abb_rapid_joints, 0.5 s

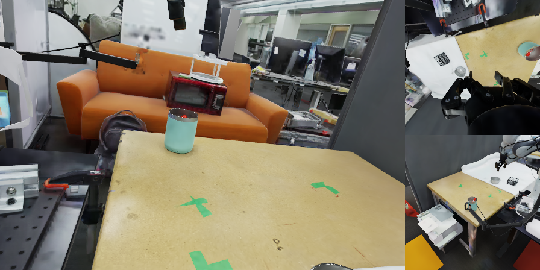R joints 5 -47 29 -160 1 123 36, 318 128 351, 25 -26 -93, 23 95 -20, 67. Camera 264 -366 340, 25 90 -35, 97 -19 18
MoveAbsJ [4.9,-47.3,28.5,-159.7,1.3,123.3,35.9], vmax, fine, tool0;
g_MoveTo 66.8;

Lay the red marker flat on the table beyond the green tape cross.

MoveAbsJ [-8.5,-28.2,47.2,-146.7,3.6,125.3,68.6], vmax, fine, tool0;
g_MoveTo 30.2;
